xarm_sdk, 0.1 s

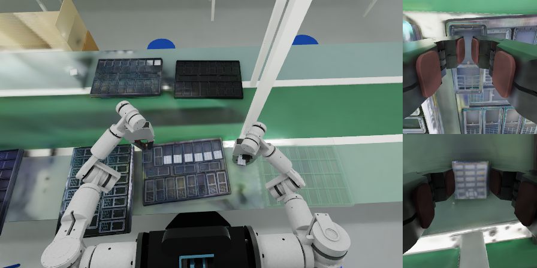R 487 -293 15, 0 0 -100, 21 98 0, 62. L 587 297 66, 1 0 -100, 0 -100 0, 32. Camera 48 -6 1288, 45 -3 -89, -5 -100 1
right.set_servo_cartesian([487.3, -292.7, 14.8, 179.8, 0.2, 167.8])
right.set_gripper_position(523)
left.set_servo_cartesian([587.5, 297.4, 65.5, 179.8, -0.4, -0.1])
left.set_gripper_position(263)

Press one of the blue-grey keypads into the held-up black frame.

right.set_servo_cartesian([487.1, -292.5, 14.8, 179.9, 0.2, 167.8])
right.set_gripper_position(520)
left.set_servo_cartesian([587.5, 297.5, 65.4, 179.7, -0.5, -0.1])
left.set_gripper_position(519)
